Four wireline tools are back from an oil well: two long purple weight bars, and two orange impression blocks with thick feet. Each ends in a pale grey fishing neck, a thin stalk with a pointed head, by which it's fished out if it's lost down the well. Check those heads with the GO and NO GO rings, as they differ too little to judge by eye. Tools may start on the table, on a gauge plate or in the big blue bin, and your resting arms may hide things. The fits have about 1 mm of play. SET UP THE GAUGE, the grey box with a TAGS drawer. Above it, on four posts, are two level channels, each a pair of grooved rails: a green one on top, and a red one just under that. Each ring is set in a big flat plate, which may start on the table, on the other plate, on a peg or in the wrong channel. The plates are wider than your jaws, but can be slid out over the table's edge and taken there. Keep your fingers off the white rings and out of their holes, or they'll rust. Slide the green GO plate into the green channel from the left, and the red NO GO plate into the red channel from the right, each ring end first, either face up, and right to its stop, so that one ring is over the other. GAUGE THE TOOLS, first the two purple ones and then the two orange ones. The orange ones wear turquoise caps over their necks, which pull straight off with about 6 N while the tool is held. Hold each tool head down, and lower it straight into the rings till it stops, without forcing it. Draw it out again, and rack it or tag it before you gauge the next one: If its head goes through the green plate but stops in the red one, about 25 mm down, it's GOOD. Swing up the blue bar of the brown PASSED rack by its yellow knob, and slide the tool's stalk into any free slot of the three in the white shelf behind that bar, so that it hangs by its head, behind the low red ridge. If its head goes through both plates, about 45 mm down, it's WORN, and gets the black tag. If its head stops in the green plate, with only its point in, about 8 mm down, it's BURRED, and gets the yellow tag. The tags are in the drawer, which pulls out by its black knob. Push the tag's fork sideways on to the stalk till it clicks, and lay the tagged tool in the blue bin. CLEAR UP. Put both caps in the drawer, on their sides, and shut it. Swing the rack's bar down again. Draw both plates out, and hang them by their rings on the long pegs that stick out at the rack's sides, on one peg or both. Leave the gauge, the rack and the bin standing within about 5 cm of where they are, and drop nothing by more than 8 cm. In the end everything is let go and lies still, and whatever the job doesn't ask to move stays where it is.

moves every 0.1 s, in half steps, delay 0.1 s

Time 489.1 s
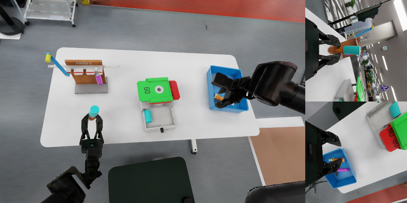C565 R613677337502597526536475590055e662587274 L462683311486505599595528512026e441618202

R456482480502498506500 L545470505505500514490e501500494
R449476473503500508500 L555466505504502519490e501502494
R435472468503498510500e489506508 L567460504506502518490
R458482479502498506500e493494510 L546470502505500514490
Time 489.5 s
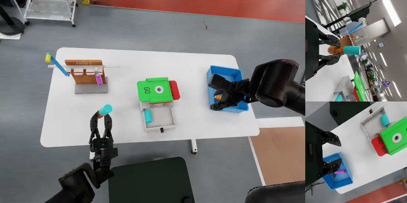C565 R603673331497596527536476590055e661589274 L472677311487500599591540512026e441618202

R462476488503498505500 L547470504505500514490
R448472476503498508500 L557464504505500521490
R435468470503498510500 L571458506506502523490
R460482482503500508500 L545470505504502512490
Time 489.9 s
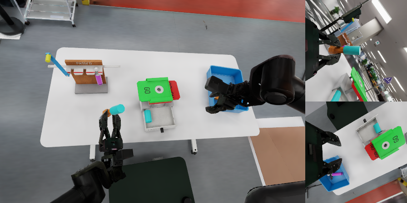C565 R594668326492596528536476590055e659590276 L482671311487496599584553513026e441619203

R464480487505500507500 L545470505505502514490
R450474474503500510500e493488510 L555464505507500524490
R447476477503498510500e495480513 L561462506508502521490
R454474481506500508500 L561462506507502524490
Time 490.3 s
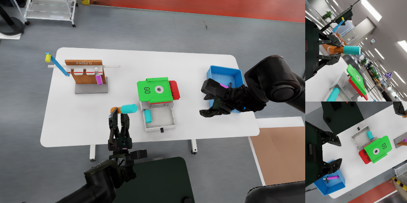C565 R584664321486594530537477590055e657591277 L492665312489491599575564514026e443621204

R449470473505500511500 L562458505508502531490e527526503
R460480479503498510500 L550466504507502520490e522522499
R462482481504498509500e503476505 L544474500505500521490
R453476475504498512500e503474505 L553468502507500534490
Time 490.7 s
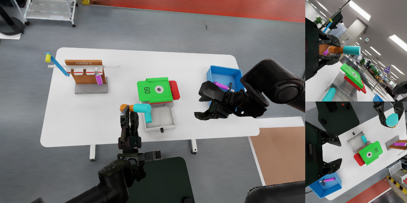C565 R575659316479592532539477589055e656589279 L502659312492485599561577516026e447625206

R455474475504498512500 L561464503510502535490
R458474479505498514500 L557464504510502535490
R462480478505498514500 L551468503508502536490
R463482480506498515500 L550468504510504535490
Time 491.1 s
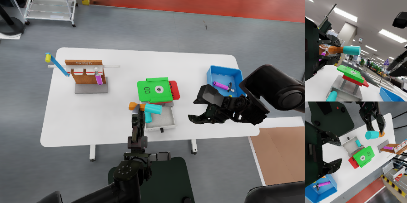C565 R566655311470589534539479590055e657587279 L513653312498478598538590521026e452629210

R468484483506500515500 L544472503510504535490
R470484479503500515500 L540474504510502537490
R474486484503498515500 L537476503510502537490
R475488486505498514500 L535476504510502537490
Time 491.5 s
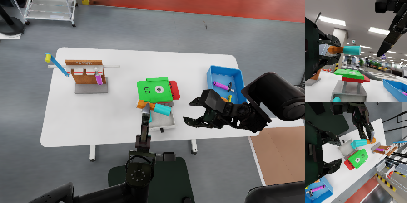C565 R559651308461584537541479589055e659588276 L520649312506474596513596525026e455630216

R480490485504500512500 L532478504510502537490
R480490485503498515500 L531478502511504539490e510496537
R483490487503498515500 L530480504511504539490e508492539
R488492487502500513500 L521490502510502537490
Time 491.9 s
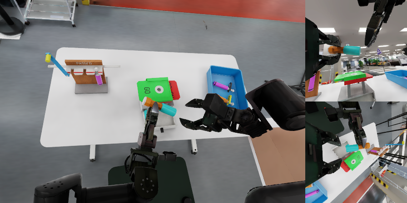C565 R554649305452578539541481589055e662589273 L526645313515471595486594531026e457629224

R487494489503500515500 L524484503511504539490
R489494491504498512500 L522480504511504536490
R496498491500498507500 L514488502509502523490
R494496495501500509500 L508496501506500525490
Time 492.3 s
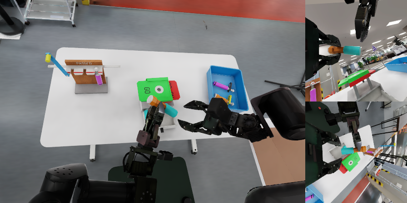C565 R552647303445573541542482589055e666590268 L530643313524471593463586536026e458627232

R492494496504500512500 L513490501507502534490
R494500492500500507500 L512492503511502539490
R501504494 L512488506511502539490e475486489
L505494507506502523490e477494477
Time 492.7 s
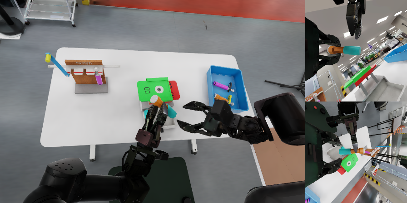C565 R550647303440569541543483589055e668590265 L534642312532473591445573541026e457625234

L485498506502496506490
hold
hold
hold
